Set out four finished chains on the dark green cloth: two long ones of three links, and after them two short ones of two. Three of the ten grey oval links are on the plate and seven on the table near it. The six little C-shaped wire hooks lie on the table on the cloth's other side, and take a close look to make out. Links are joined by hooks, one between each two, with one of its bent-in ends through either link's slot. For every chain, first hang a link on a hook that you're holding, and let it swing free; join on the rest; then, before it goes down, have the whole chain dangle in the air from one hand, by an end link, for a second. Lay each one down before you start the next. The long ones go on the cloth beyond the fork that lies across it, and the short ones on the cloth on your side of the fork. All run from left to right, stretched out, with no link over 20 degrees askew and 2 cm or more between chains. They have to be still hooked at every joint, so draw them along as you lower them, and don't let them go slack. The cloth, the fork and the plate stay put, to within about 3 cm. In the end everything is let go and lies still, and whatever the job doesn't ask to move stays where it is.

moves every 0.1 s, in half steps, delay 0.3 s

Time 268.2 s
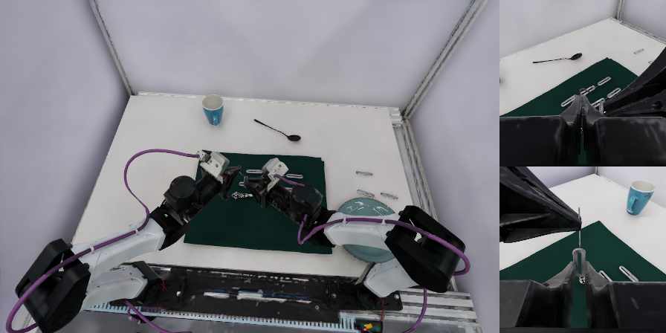C557 R498684361424505565565500576012 L494674366564502576576500436001

R484488515
R488486513
R491482508
R492480507504500505500
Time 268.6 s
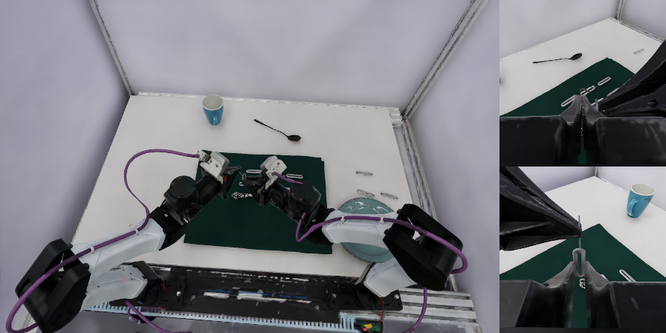C557 R497683362424505565565500576012 L493674366564503576576500436001

R492480507504500505500
R492480507504500505500
R492482507505500504500
R495486504
R496492502
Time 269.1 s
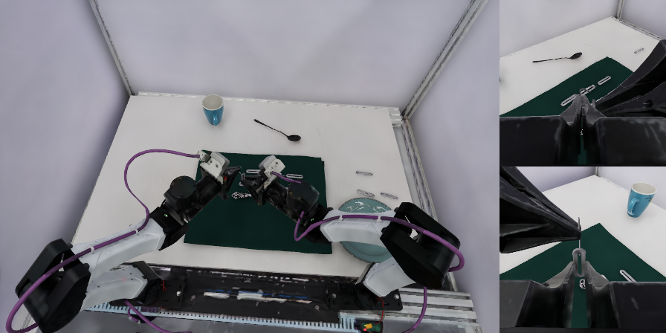C557 R497683363424505565565500576012 L493675366564503576576500436001

R499494502
R500494500
R502494501
R500494500
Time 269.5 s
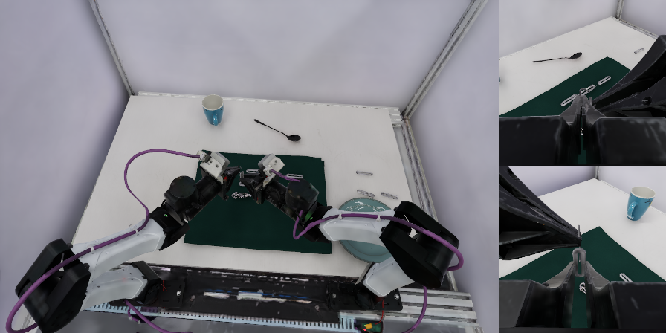C557 R496682364424504565565500576012 L493675366564503576576500436001

hold
hold
hold
R500508500
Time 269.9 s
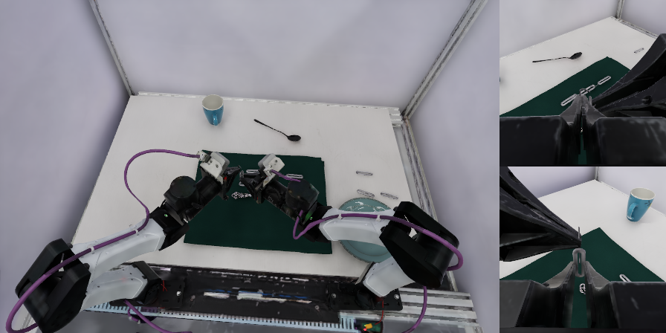C557 R496682364424503565565500576012 L493675366564503576576500436001

R500518500
R500528500
R503540500
R505536496
R508532493
R508526493497500498516
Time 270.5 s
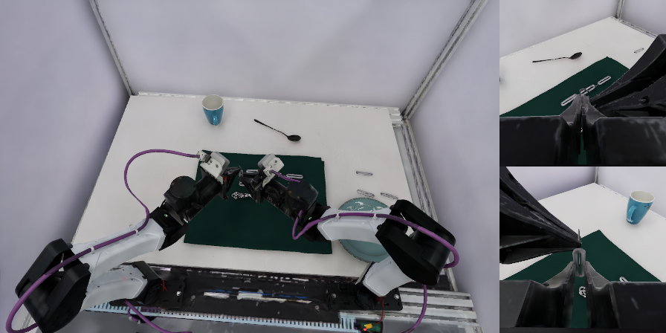C557 R495682364424501565565499576012 L493675366564503576576500436001

R508526493495500496516
R509530492495500496514
R509532492494500495500
R508530493494500495500
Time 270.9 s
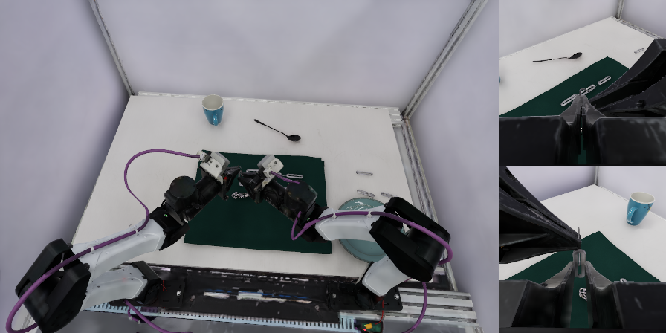C557 R495682365424499565565499576026 L493675366564503576577500436001

R505518496
R501508498
R509504492
R515504486
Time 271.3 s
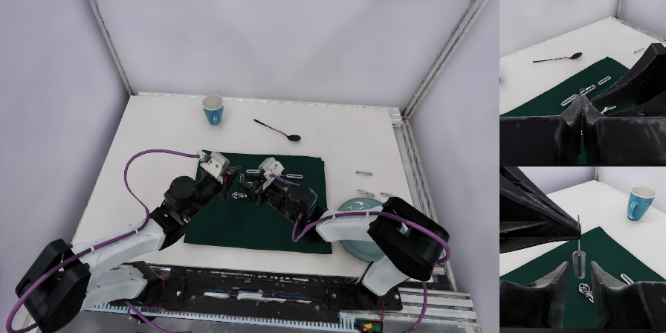C557 R496686364424502565565499576028 L493675366564503576577500436001

R531504479491498486500
R544494475485494474500
R560488477479492464500
R578504484474492455500
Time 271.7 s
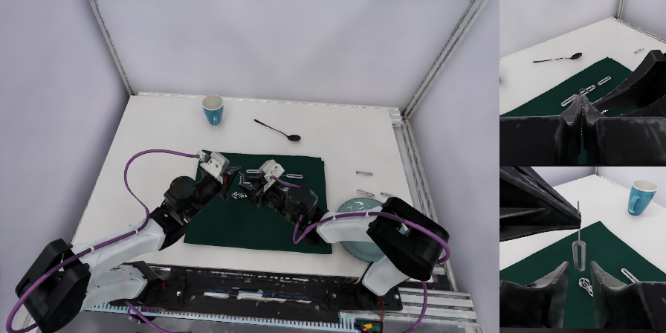C557 R497689362424506565565499576028 L493675366564503576577500436001

R588530494469492449500
R592550492465488443500
R575550487468488453500
R575544484470486457500
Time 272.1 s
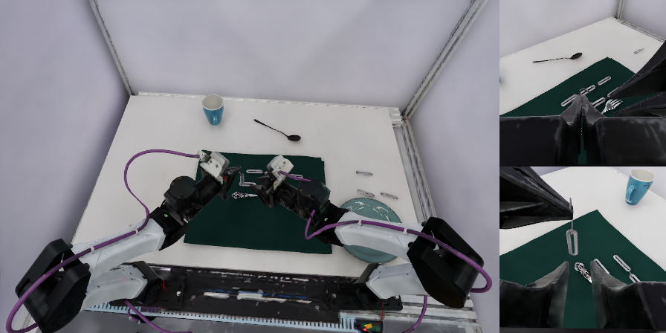C557 R507684361425520563563496577028 L493675366564503576577500436001

R578536484473486459500
R578522489477486465500
R585516494480488467500
R585516494480486467500
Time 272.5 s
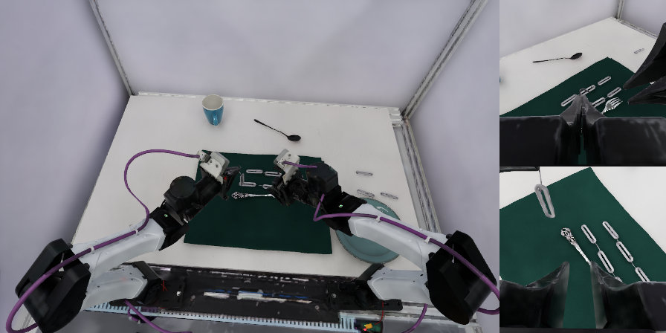C557 R519692361430545556560495580028 L493675366564503576577500436001

R588518494480484467500
R589520495478484466500
R589526495475482466500
R590532493474482465500
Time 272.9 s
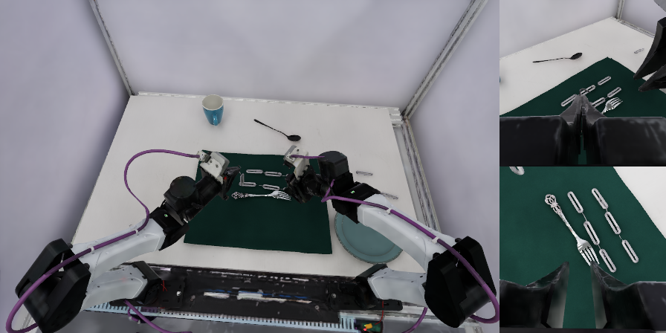C557 R531694363436558551559494581028 L493675366564503576577500436001

R565522487479484474500
R565520487481484476500
R567518488481484476500
R583518500478486473500
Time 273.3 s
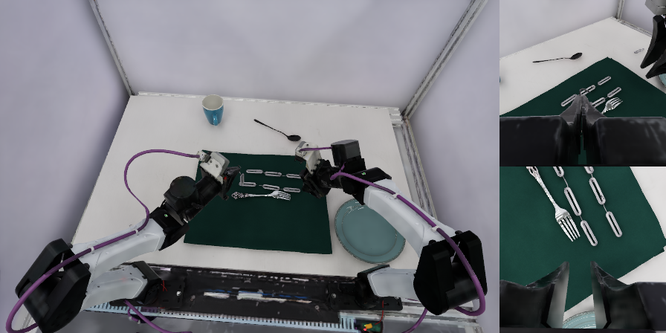C557 R545698366445571543555492583028 L493675366564503576577500436001

R567514498481490478500
R568518493480488477500
R572518491479488474500
R587520501477488470500
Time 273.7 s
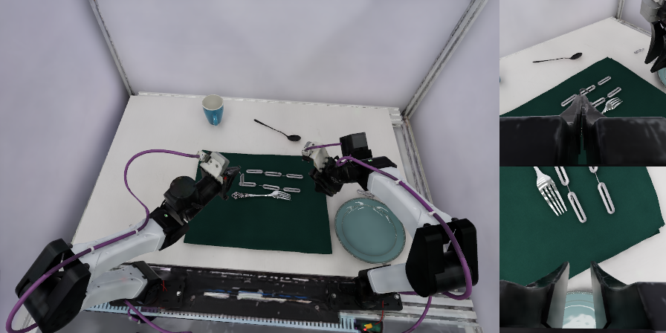C557 R557702369453581535551493586028 L493675366564503576577500436001

R571514499481492476500
R572518494479490474500
R574518491479490472500
R584520498476490469500
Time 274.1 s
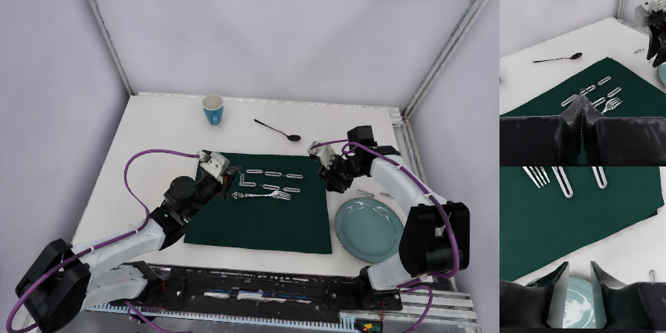C557 R567706371461588527547494588028 L493675366564503576577500436001

R594526501474490465500
R597530498471490463500
R585524494474490465500
R586524492471490463505
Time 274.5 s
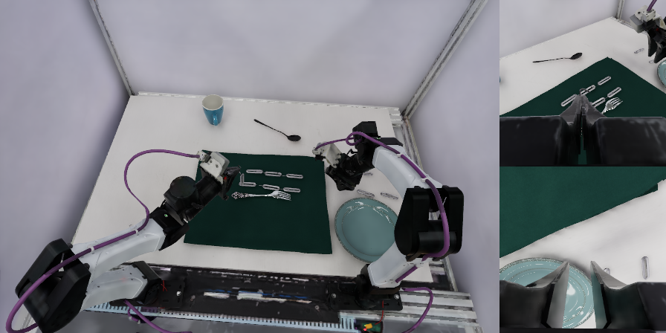C557 R577710374472594519544495590028 L493675366564503576577500436001

R582522492469490461505
R572516491473490467500
R561520486477492475500
R550516480482494484500
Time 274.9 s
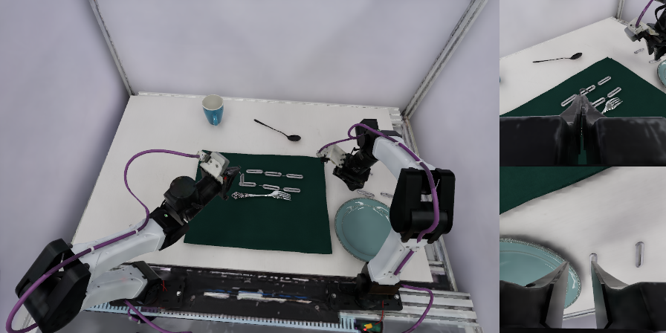C557 R588716377488599509539496592032 L493675366564503576577500436001

R542514484486496489500
R537512488489498492500
R530512490490498493500
R525510494492498494500
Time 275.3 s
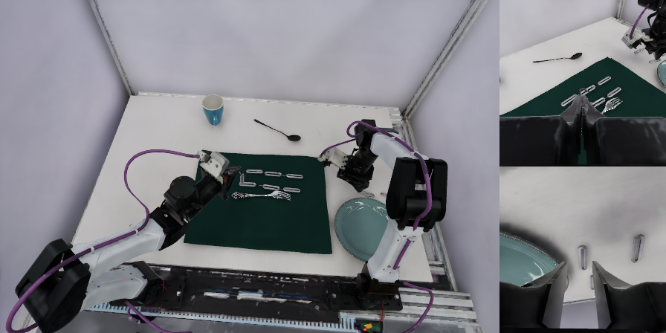C557 R594721377496600503537499593032 L493675366564503576577500436001

R523508492492498497500
R522508491492498497500
R523508490492498497500
R520506490492500497500
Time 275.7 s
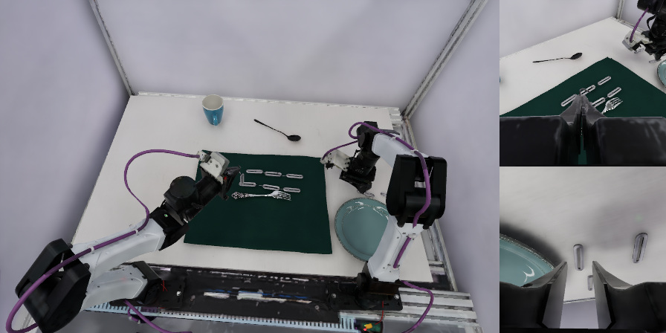C557 R597724378499600502536499593032 L493675366564503576577500436001

R515504486491500498500
R512502484491500498500
R510498483491498498500
R509496484491498498500
